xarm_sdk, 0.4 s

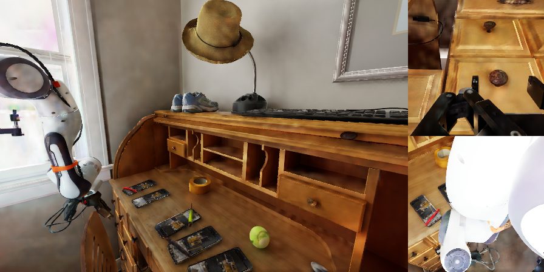R 532 182 102, 49 -12 -87, 22 98 -1, 59. Camera 232 -642 638, 78 60 -19, 61 -79 0
arm.set_servo_cartesian([532.4, 181.9, 101.6, -179.2, 30.0, 167.9])
arm.set_gripper_position(590)

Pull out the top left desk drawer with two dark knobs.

arm.set_servo_cartesian([541.8, 185.4, 95.8, -179.8, 31.0, 167.8])
arm.set_gripper_position(584)
